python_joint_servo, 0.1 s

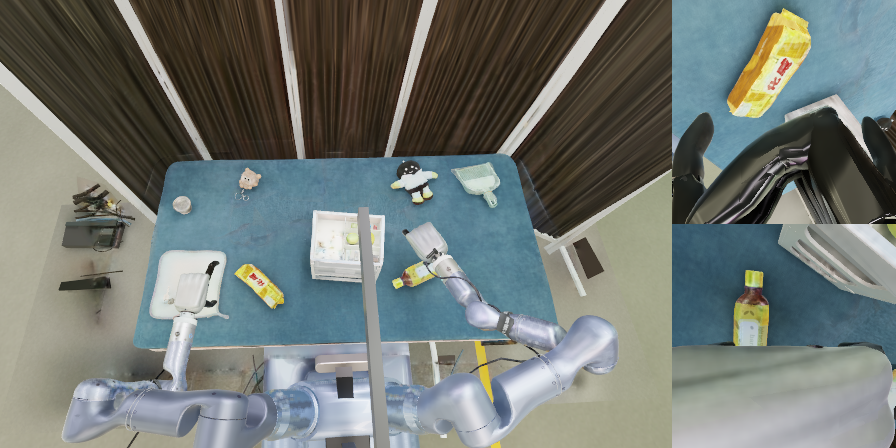R joints 28 -58 34 -121 -35 37 -76, 417 -233 220, 5 9 -99, 86 50 9, 90, tips -15 80 134, -24 155 140, -26 84 88, -42 83 81, -55 84 64. L joints -11 -69 -1 -97 85 82 8, 331 366 179, 32 -52 -79, 90 -10 43, 104, tips 31 70 134, 44 161 135, 36 81 79, 48 81 65, 66 80 60. Camera 60 36 1229, 40 -3 -92, -2 -100 2
right.servo_j([0.494, -1.006, 0.600, -2.112, -0.616, 0.639, -1.325])
right.gripper.move(0.090)
right.move_thumb(-0.015, 0.080, 0.134)
right.move_index(-0.024, 0.155, 0.140)
right.move_middle(-0.026, 0.084, 0.088)
right.move_ring(-0.042, 0.083, 0.081)
right.move_little(-0.055, 0.084, 0.064)
left.servo_j([-0.184, -1.198, -0.019, -1.686, 1.476, 1.434, 0.142])
left.gripper.move(0.104)
left.move_thumb(0.031, 0.070, 0.134)
left.move_index(0.044, 0.161, 0.135)
left.move_middle(0.036, 0.081, 0.079)
left.move_ring(0.048, 0.081, 0.065)
left.move_little(0.066, 0.080, 0.060)

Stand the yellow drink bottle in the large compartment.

right.servo_j([0.465, -1.107, 0.529, -2.077, -0.677, 0.726, -1.385])
right.gripper.move(0.095)
right.move_thumb(-0.014, 0.081, 0.133)
right.move_index(-0.024, 0.154, 0.140)
